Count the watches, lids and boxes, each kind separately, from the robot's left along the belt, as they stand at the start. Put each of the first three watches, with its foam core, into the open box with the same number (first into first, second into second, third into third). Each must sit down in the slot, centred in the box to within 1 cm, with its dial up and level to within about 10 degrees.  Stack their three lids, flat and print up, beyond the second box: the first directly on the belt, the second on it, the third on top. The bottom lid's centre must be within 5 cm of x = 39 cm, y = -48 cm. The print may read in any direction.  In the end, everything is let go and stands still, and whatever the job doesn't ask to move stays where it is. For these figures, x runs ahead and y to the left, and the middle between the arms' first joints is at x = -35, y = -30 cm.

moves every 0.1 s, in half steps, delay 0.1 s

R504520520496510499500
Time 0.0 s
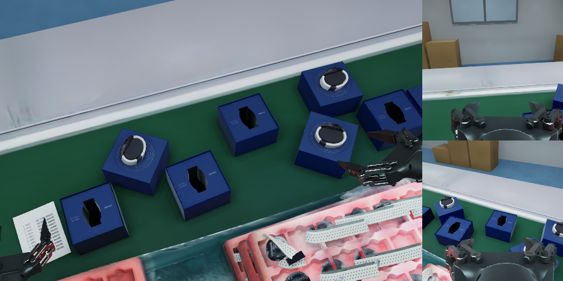C559 R568684357443559558571500570090e637642227 L407721332482528594598498520089e442714178

R508538542494522498500
R502550549490526497500
R498552548489526497500e508464563
R492534533490516497500e507454552
R496544528485516495500
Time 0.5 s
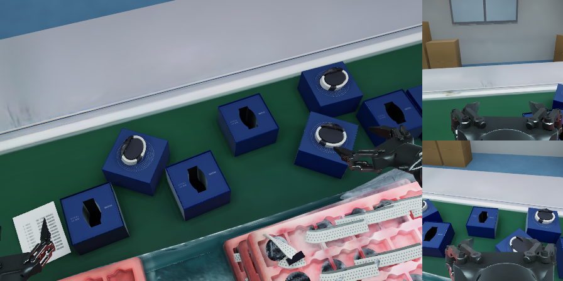C559 R571693368457563565585503553090e638640235 L407721332482528594598498520089e442714178

R506552542483526495500
R499554546483526495500
R493550544480526496500e492480596
R496548543478526496500e487480600
R496550541479526494500
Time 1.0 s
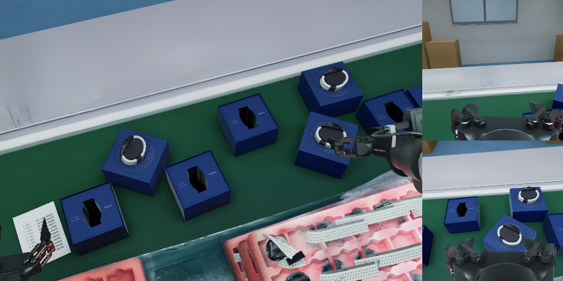C559 R574707379478576561596507527090e637635256 L407721332482528594598498520089e442714178

R496548541479526494500
R494546540478524496500
R493544538478524496500
R496542534478524496500
R493526523487512496500
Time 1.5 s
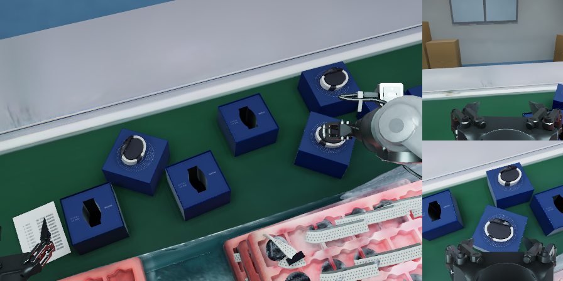C559 R575718387493587550600506503090e631633276 L407721332482528594598498520089e442714178

R496522522489510497500
R499526516486514498500
R497522518489512497500
R495518515490510497500
R497512510494506498500
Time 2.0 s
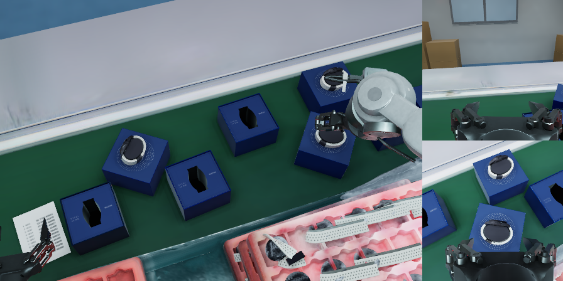C559 R575723392501592539599503489090e624633289 L407721332482528594598498520089e442714178

R498510508496504499500
R500514506494506500500
R502514509492508500500
R501514511492508498500e477486529
R497512510494506498500e480484525
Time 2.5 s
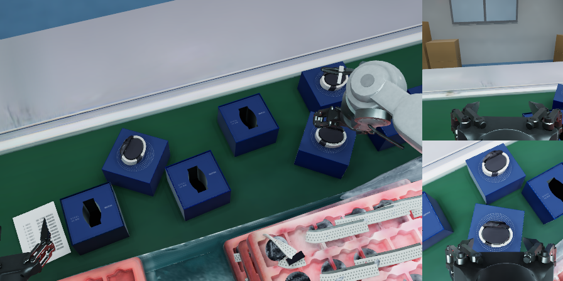C559 R576726393504594534599502484090e621633294 L407721332482528594598498520089e442714178

R498502508
R496496505
hold
hold
R497528510500504500500
R497554516500510500500
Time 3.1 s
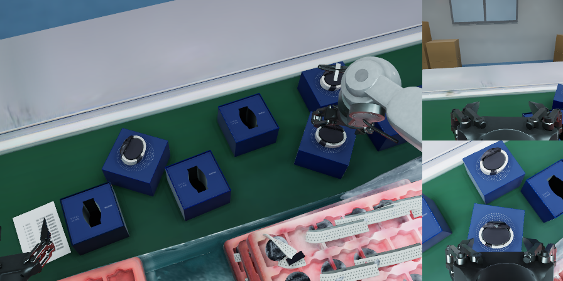C559 R575728395505594533598502480090e617632297 L407721332482528594598498520089e442714178

R500554508499506498500
R498546506
R499540510
R503536505
R502520501498502499460
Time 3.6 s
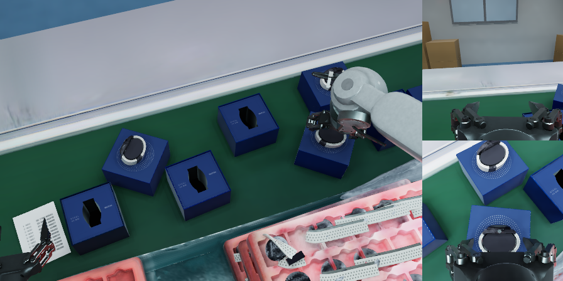C559 R575738398506594533597501478090e614633301 L407721332482528594598498520089e442714178

R500506500500502500460
R500502500500500500471
R499502498500500500487
R500502500500500500487
R501502498500500500487
R501492498500486500490
R500480500500474500490
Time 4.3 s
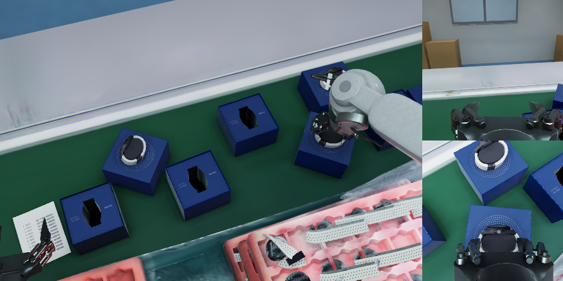C559 R575740398506594533598501481065e614633301 L407721332482528594598498520089e442714178

R504480501500470500490e512478487
R505486506502466501490e510478488
R505492504500464500490
R507494504500464500490
R510490507503462497490
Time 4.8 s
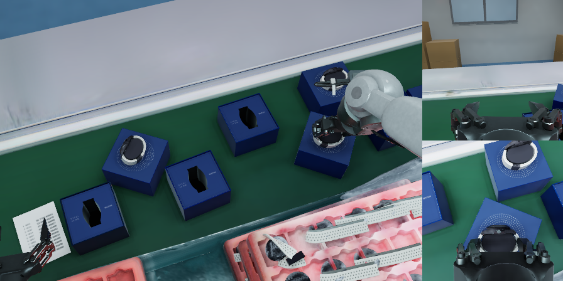C559 R574739397494595532599502511065e615628300 L407721332482528594598498520089e442714178

R507484511503462497490
R504490507502464499490e485462508
R506492508502464499490
R504492507501462498490
R504492507501462498490
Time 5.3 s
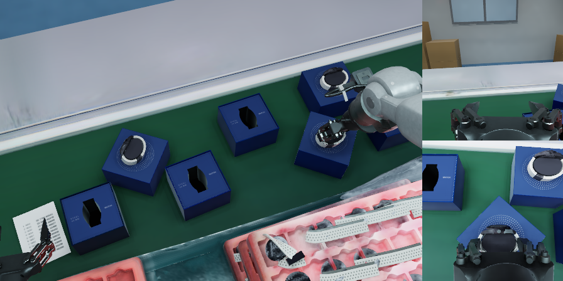C559 R575738397483594528588502548065e611617302 L407721332482528594598498520089e442714178

R502494509502464499490e469470520
R502494507502464501490e464468523
R508494507501462496490
R505494510501462498490
R503498505501462498490
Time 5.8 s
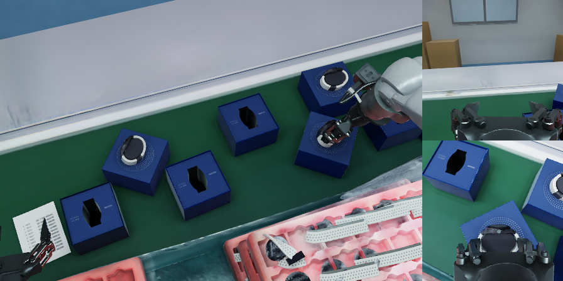C559 R574737397473594521566502575065e605613306 L407721332482528594598498520089e442714178

R507500504501462498490
R505500504501462498490
R507500506501464498490
R503500503501462498490
R503500505501462498490
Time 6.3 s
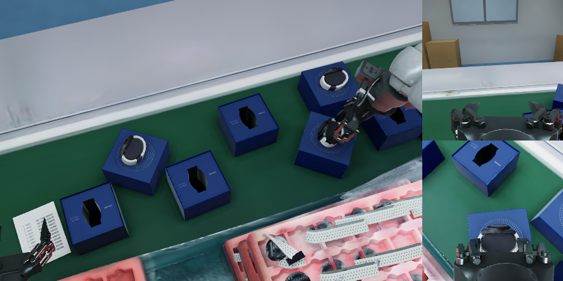C559 R575737397468594512538502592065e600615311 L407721332482528594598498520089e442714178

R501502504501462498490
R502502507501462498490
R501508504501472498490
R500514506501482498490
R498516501500484500490
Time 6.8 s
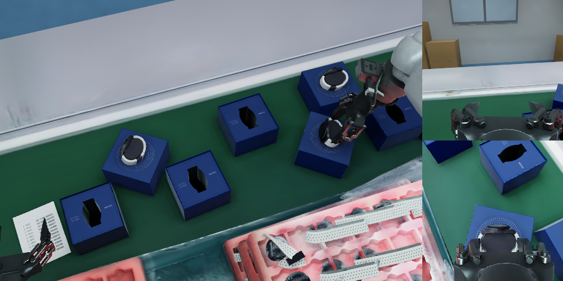C559 R575738397467594501507501600065e593620316 L407721332482528594598498520089e442714178

R499512504502486501490
R499506502500494500520
R499500502500500500520
R499498502500500500516
R498498501
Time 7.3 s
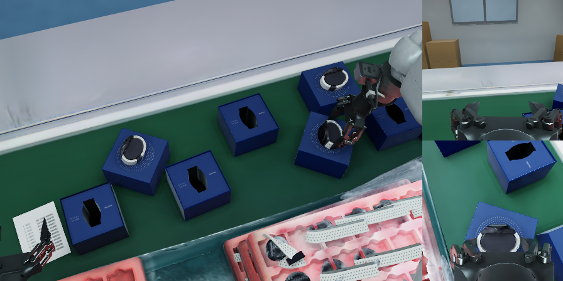C559 R575740397467594499502501600081e591623317 L407721332482528594598498520089e442714178

hold
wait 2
R500500500502500488500
R502500501501500477500
R492496500498498472500
R493496502499498468500
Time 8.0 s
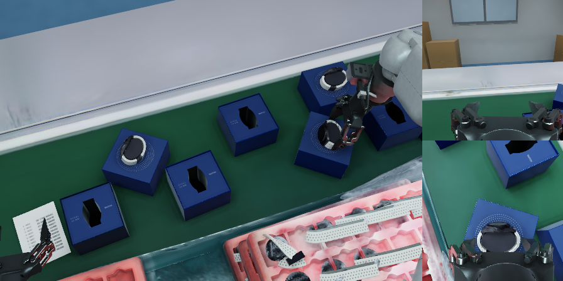C559 R576740397477597500503501600083e589619318 L407721332482528594598498520089e442714178

R494496500500496466500
R496496499500496465500
R496496501500498465500
R494498500498498466500
R496498501498498466505
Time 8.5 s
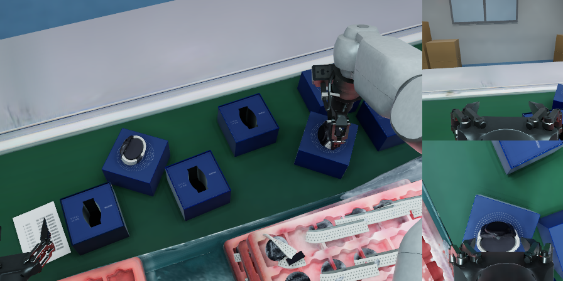C559 R577740398508600499503501600083e576613321 L407721332482528594598498520089e442714178

R498500499498498464505e441504516
R499500498499496468500e446508513
R490504497499496475500
R498502499499498483500
R498502499500498494500
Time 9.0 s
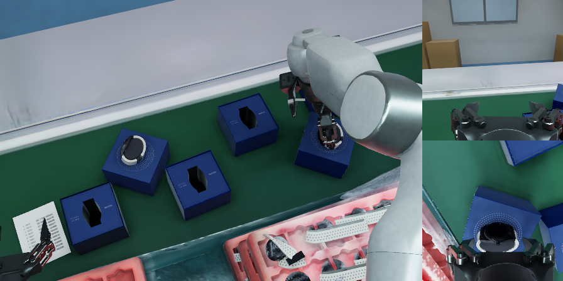C559 R576739398533594499502501600088e563613325 L407721332482528594598498520089e442714178

R506500502
R504500499
R504498499
R504498499
R504498499
hold
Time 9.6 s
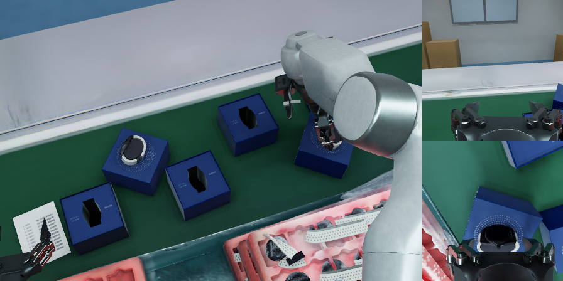C559 R576740398535594499501501600088e561614325 L407721332482528594598498520089e442714178

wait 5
R501498498498502499500
R501498498498502499463
R500500500500500500463
R499502498500500500473
R499500498500500500487
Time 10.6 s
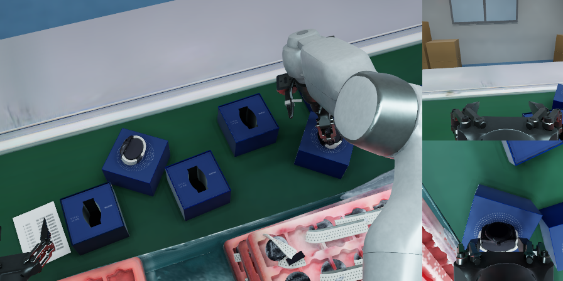C559 R577739398535594499502501600065e561614325 L407721332482528594598498520089e442714178

R499500498500500500487
R499502498500500500487
R487476494499498504490
R476450491498496508490
R455454491497494516490
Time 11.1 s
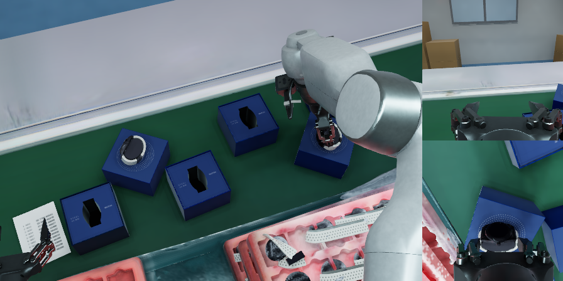C559 R574736395533594497501503600065e562611324 L407721332482528594598498520089e442714178

R441472487498492520490
R432486477498492522490
R457490489498496514490
R459490492498496514490
R444490485499492518490
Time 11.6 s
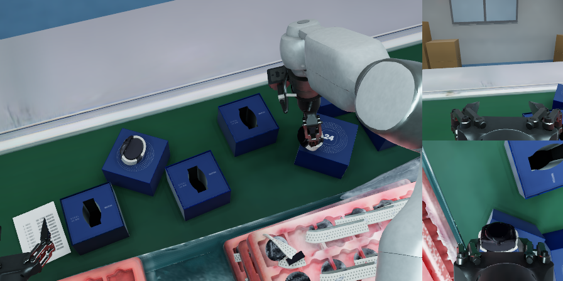C559 R561732391519598496494505600065e566604321 L407721332482528594598498520089e442714178

R429488479498490522490
R457488489498496514490
R459490490498496514490
R444492485499492518490
R431490479498490522490
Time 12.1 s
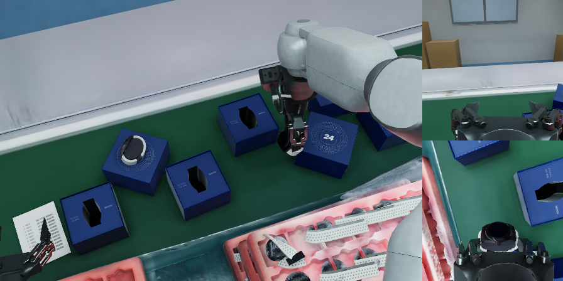C559 R547731386504600494486507599065e569602320 L407721332482528594598498520089e442714178

R457492489498496514490
R459494490498496514490e522506496
R442494485499492518490e524508497
R430496477498492522490
R458498485498496514490
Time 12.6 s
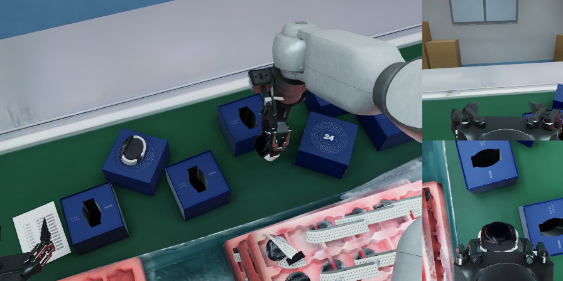C559 R532730381488599491478507597065e573603319 L407721332482528594598498520089e442714178

R460498488498494514490
R443500483496492520490
R430500477496492522490
R460502486498496512490
R458502487498496514490
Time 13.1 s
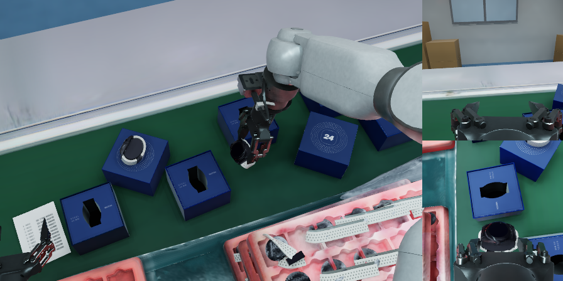C559 R520730377476596487472506596065e575605320 L407721332482528594598498520089e442714178

R443502483496492520490
R432502477496490522490
R461502490498496512490
R461502490498496512490e509522505
R450500487497494516490e507526504
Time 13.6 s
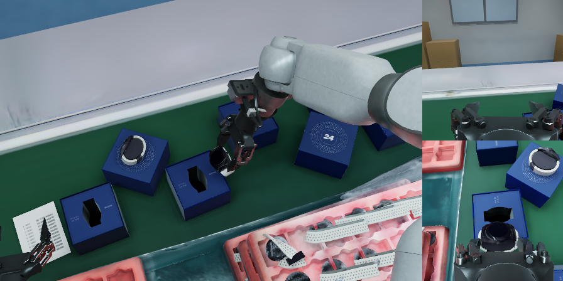C559 R508730372465592482465505594065e575609321 L407721332482528594598498520089e442714178

R448502485497494518490
R459502490498496514490
R474502496499498510490
R480504498500498506490
R482508499500500506490
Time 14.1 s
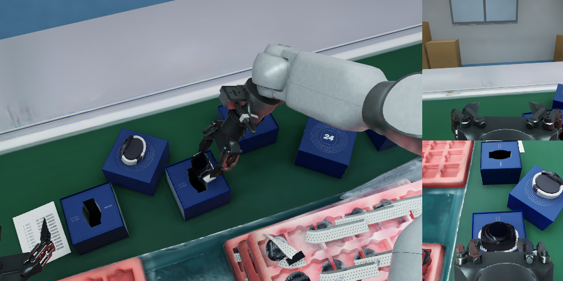C559 R498731369455586478460503592065e575614322 L407721332482528594598498520089e442714178

R482508499500498506490
R484508499
R485506500499500504490
R484504499499498504490
R485506500501498504490
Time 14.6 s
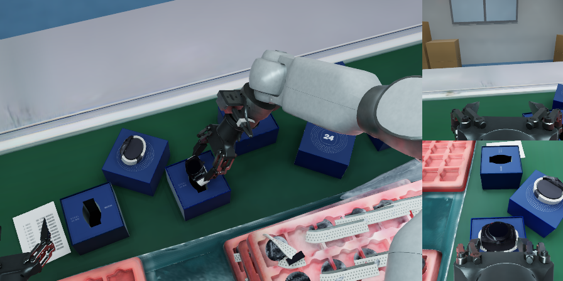C559 R494733368452585476459502591065e574616323 L407721332482528594598498520089e442714178

R485504500
R492500500
R496498501
R495498503
R497498503
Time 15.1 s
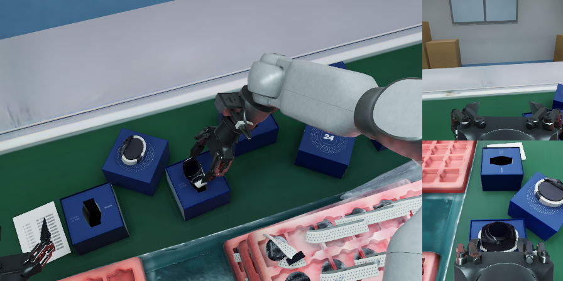C559 R493734367451584476458501591065e574617323 L407721332482528594598498520089e442714178

R497498503
R497498503
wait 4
R500506500
R502512501
R502514499499498502490
R501516498
